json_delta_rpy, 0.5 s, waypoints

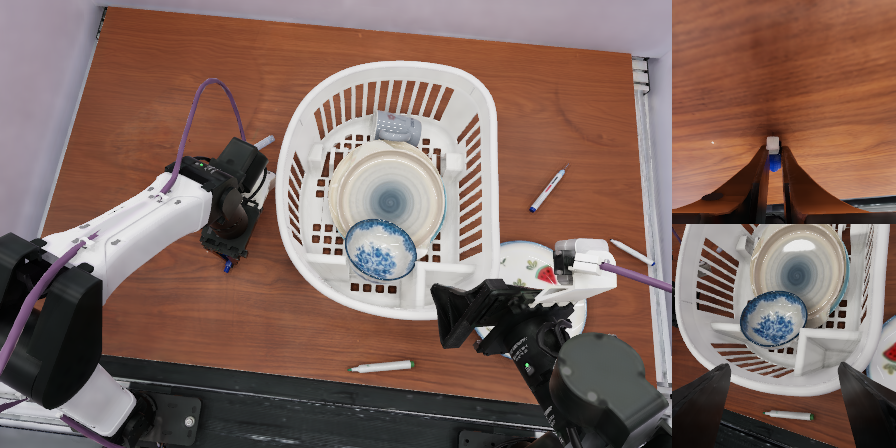R 225 -154 250, 80 34 -49, 16 -91 -37, 87. L 274 201 18, -3 1 -100, -24 -97 0, 11. Camera 144 3 778, 26 3 -96, 11 -99 0

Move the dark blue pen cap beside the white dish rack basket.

{"right": {"position": {"x": 0.1, "y": 0.0, "z": 0.1}}, "left": {"position": {"x": 5.4, "y": -6.3, "z": -6.7}, "rotation": {"roll": -0.4, "pitch": -0.3, "yaw": 1.7}, "grip": 0.00}}
